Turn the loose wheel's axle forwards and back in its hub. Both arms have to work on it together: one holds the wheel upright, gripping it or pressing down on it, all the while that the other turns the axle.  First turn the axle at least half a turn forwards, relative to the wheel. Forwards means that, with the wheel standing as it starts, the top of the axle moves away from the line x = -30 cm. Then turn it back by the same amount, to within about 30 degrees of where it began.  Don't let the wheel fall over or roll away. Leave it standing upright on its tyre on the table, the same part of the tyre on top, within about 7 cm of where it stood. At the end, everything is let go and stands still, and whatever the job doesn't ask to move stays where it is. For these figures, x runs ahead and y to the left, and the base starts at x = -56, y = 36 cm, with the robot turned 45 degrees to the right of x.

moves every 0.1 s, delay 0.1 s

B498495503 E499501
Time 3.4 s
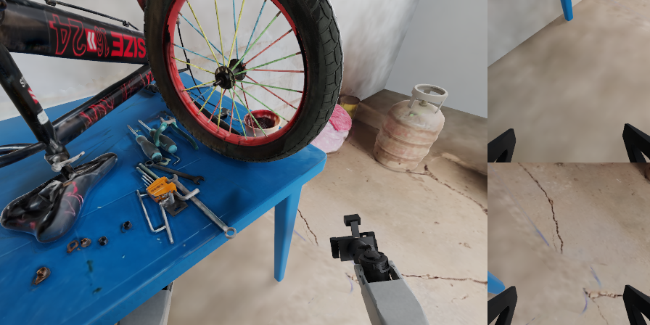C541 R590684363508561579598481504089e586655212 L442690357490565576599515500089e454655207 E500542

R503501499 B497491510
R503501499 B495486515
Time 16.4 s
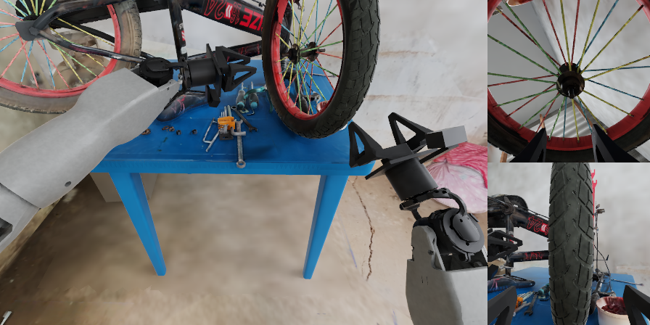C541 R561556345468458585594500535089e578652218 L507548394593500536467461586038e399578286 E500542

L502499500e497492500
L499496500
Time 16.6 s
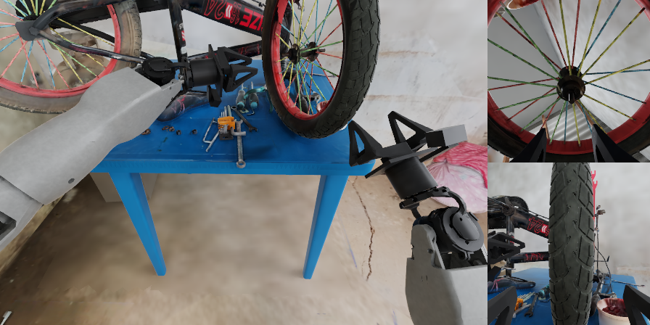C541 R561556345468458585594500535089e578652218 L509550394594501534469462587038e400577287 E500542

L498494500
L498496501
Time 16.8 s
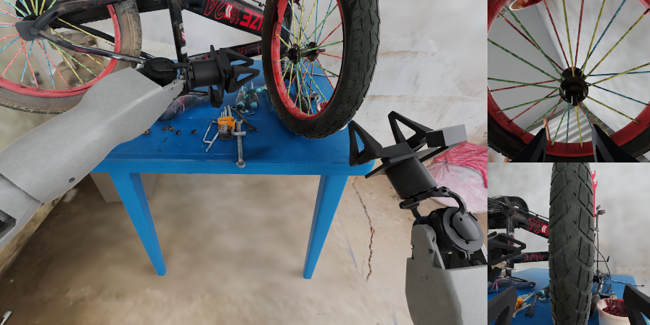C541 R561556345468458585594500535089e578652218 L508549394594501535468462587038e400576287 E500542

hold
hold
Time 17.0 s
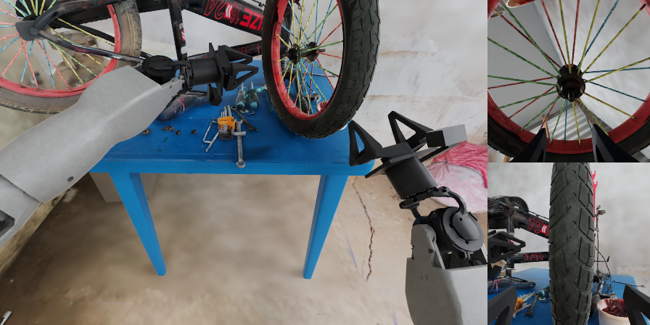C541 R561556345468458585594500535089e578652218 L508548394594500535468462587038e400576287 E500542

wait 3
R496491511 L512495504501499500493
R493481522 L525489509501499500493
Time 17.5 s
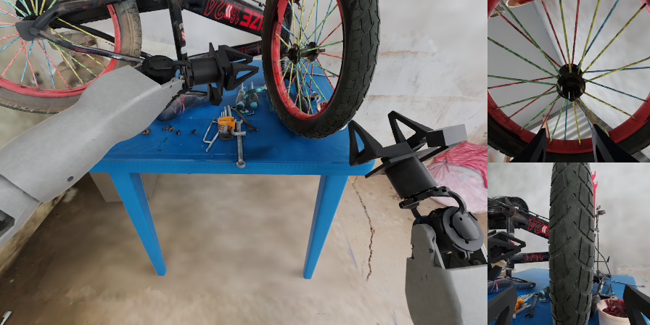C541 R560555346468458585594500535089e578652221 L508548395593500536467461586035e400576288 E500542

R495481518 L523489506
R497483517 L527492503e512485513
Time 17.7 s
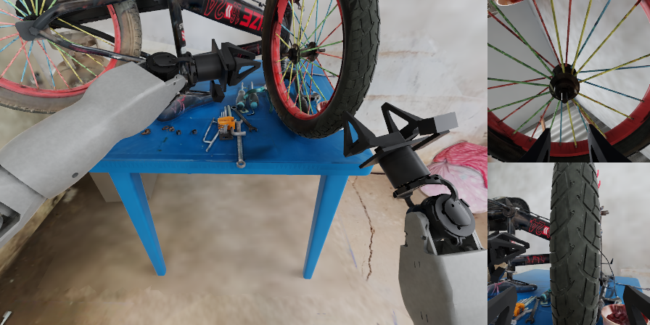C541 R558550350467457584593500536089e577651226 L513545397593499536466461586031e403574290 E500542

R495490518 L524497505e510483512
R495492520 L520493507
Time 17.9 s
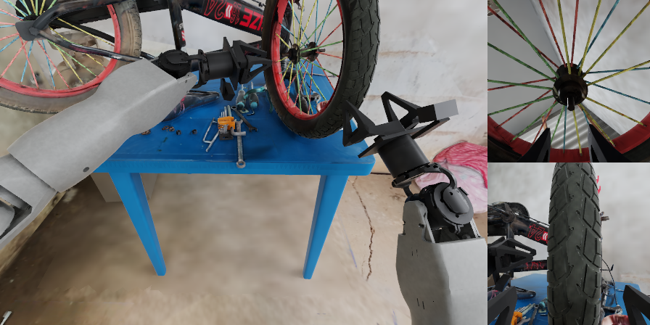C541 R557550353467458585593500536089e576650231 L518548397594502535468462587031e405572292 E500542

R498491511 L510487506
R499494509500501500493 L513494502501501499494
